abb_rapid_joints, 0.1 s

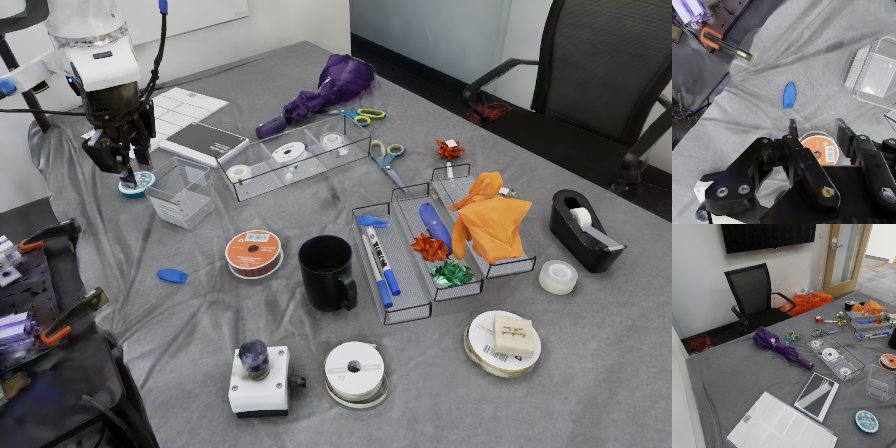R joints -15 -21 0 -162 2 137 30, 332 -84 211, -6 5 -100, 73 68 -1, 44. Camera 273 -745 601, 39 64 -66, 82 -57 -6
MoveAbsJ [-15.3,-21.0,0.1,-161.7,1.7,137.4,29.6], vmax, fine, tool0;
g_MoveTo 43.9;

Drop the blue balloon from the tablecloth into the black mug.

MoveAbsJ [-16.9,-14.6,-1.4,-163.2,2.9,144.8,31.1], vmax, fine, tool0;
g_MoveTo 44.0;
